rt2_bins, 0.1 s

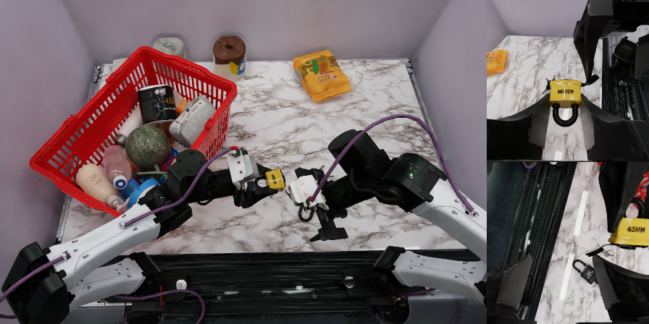R 102 -79 226, -13 74 -66, 96 27 11, 97. L 177 -9 243, 21 -97 -9, -98 -20 -8, 44. Camera -162 56 938, 49 -1 -87, -2 -100 0

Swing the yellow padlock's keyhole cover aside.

0 135 122 134 125 133 119 19 131 125 115 136 126 133 255
